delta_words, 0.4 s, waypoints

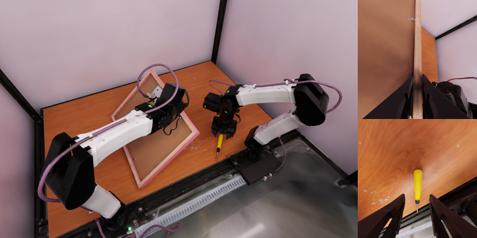R 194 726 519, 1 100 -2, 95 -2 -30, 44. L -15 550 542, 16 57 80, 66 -67 35, 15. Camera 782, 0 76 65, 100 0 0

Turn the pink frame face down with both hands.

R right 3 down 25 tipaway 0 open 1 L left 2 near 1 tipaway 0 close 15
